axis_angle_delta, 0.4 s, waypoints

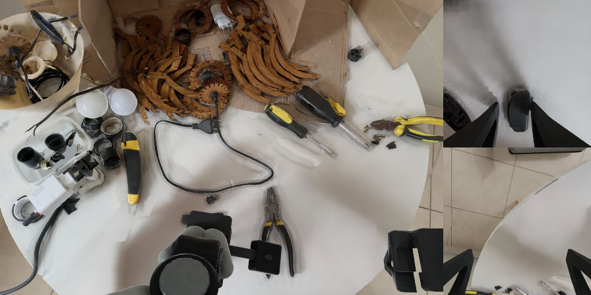R 310 -185 135, 0 0 -100, 2 100 0, 89. L 334 107 13, -1 0 -100, -99 15 1, 30. Camera 280 79 603, 39 1 -92, 1 -100 -1

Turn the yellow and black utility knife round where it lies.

left position: 0.1 0.0 3.4; rotation: 0.26 -0.15 -0.95 0.5; gripper: 3.3
